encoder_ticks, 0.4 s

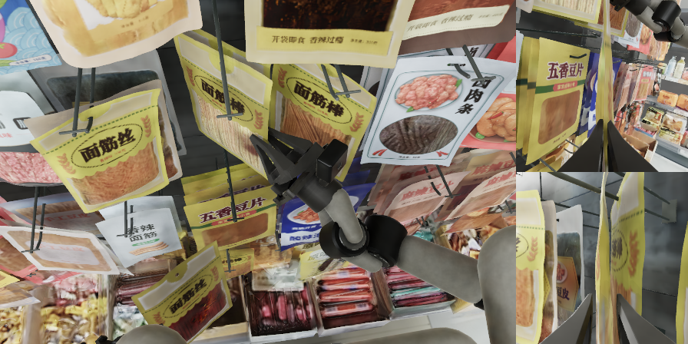R joints 4 51 -46 -139 13 -20 13, 375 16 1142, 70 62 35, 66 -75 0, 19. L joints 34 75 -35 -96 85 -75 -80, 186 227 895, 53 -81 25, -85 -49 20, 3. Camera 19 85 1689, 48 -9 -87, -18 -98 0
2092,2629,1529,465,2192,1821,2201,19,2436,2906,1655,954,3013,1191,1139,3

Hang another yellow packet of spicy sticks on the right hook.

2137,2609,1565,443,2173,1859,2193,5,2436,2906,1655,954,3013,1191,1139,0
